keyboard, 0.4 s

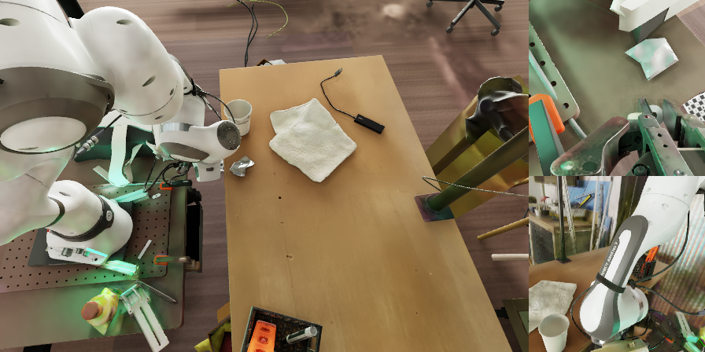R -270 812 482, -55 79 27, 44 0 90, 19. Camera 724, 0 88 47, 100 0 0

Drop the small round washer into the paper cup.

> d8 r21 l1 x19
